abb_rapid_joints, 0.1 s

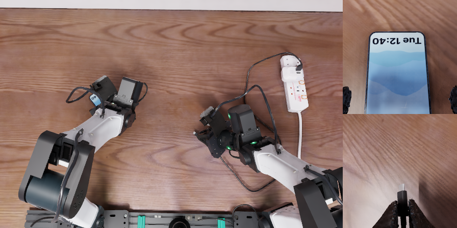R joints 22 87 28 3 -30 -11, 258 -64 44, 28 63 -73, 70 -65 -29, 8. L joints -19 100 48 -15 -31 -49, 362 229 46, 48 40 -78, 61 -79 -2, 91. Camera 31 29 910, 33 0 -95, 1 -100 0
T_ROB_R: MoveAbsJ [21.7,86.8,27.9,2.8,-29.9,-10.8], vmax, fine, tool0;
T_ROB_R: g_MoveTo 8.0;
T_ROB_L: MoveAbsJ [-18.9,99.8,48.0,-14.5,-30.6,-48.8], vmax, fine, tool0;
T_ROB_L: g_MoveTo 90.9;

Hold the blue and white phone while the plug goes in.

T_ROB_R: MoveAbsJ [18.2,90.0,35.9,-2.8,-40.4,-22.3], vmax, fine, tool0;
T_ROB_R: g_MoveTo 0.0;
T_ROB_L: MoveAbsJ [-18.6,99.4,49.6,-15.0,-31.3,-49.2], vmax, fine, tool0;
T_ROB_L: g_MoveTo 91.6;
